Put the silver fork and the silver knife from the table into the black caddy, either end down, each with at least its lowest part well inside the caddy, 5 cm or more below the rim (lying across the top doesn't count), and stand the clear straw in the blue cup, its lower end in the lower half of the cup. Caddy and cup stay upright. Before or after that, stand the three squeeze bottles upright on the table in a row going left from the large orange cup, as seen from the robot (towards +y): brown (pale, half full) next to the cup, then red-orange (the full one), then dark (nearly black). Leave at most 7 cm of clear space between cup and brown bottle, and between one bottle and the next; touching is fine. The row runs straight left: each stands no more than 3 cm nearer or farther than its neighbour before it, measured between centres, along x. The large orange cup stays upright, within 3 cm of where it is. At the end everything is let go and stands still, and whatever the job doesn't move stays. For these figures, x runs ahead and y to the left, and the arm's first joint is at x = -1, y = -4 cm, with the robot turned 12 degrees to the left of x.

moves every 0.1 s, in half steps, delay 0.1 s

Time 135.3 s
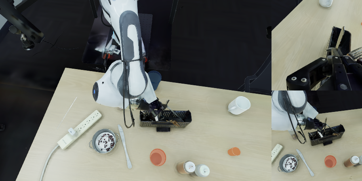C563 R539680326581558507521482404002e489560409

R497526489
R499526490
R497524489
R499524487
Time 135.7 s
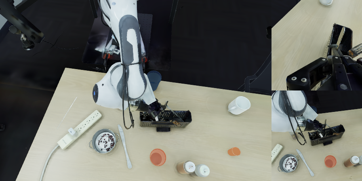C563 R539683326581558508522482404002e489561407

R497520486
R499514487
R499510487
R499506487
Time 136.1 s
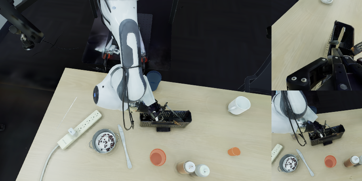C563 R539685326581558508522482404002e489563406

R499504490
R499502490
R499502490
R499502490
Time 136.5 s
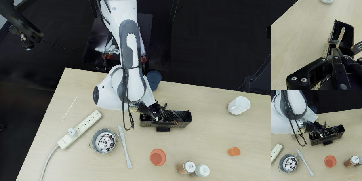C563 R538685325581558508522482404002e489563406

R500502493
hold
hold
hold
